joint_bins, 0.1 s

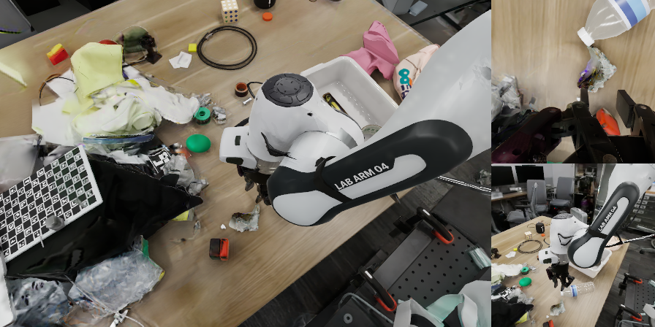R joints 5 22 17 -130 -1 156 -70, 504 226 146, 1 13 -99, -100 -2 -1, 30. Camera 310 406 826, 35 -28 -89, -62 -78 0

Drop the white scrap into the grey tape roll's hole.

132 134 127 133 125 130 132 90
